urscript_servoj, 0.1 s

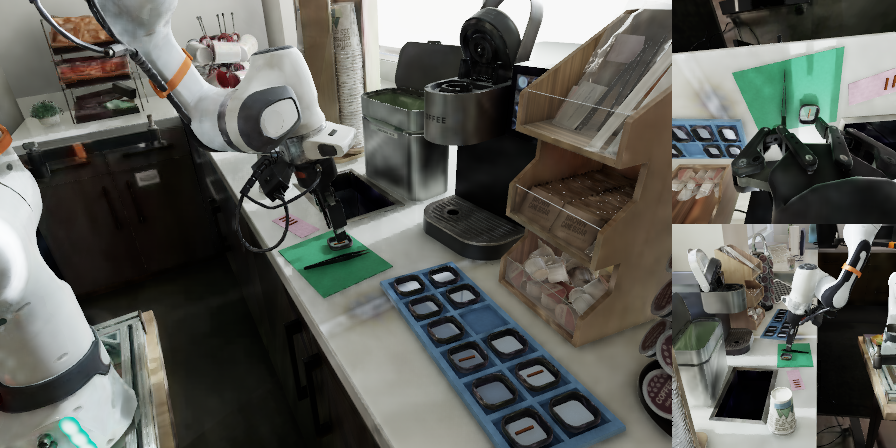R joints 0 -1 13 -149 -13 160 32, 475 108 56, 21 -3 -98, 14 99 0, 56. Camera 193 -551 468, 34 80 -49, 89 -44 -9
servoj([0.0012, -0.0118, 0.2253, -2.6012, -0.2263, 2.7880, 0.5565])
rq_move(94)

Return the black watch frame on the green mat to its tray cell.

servoj([0.0130, 0.0599, 0.2380, -2.5175, -0.1737, 2.7096, 0.5365])
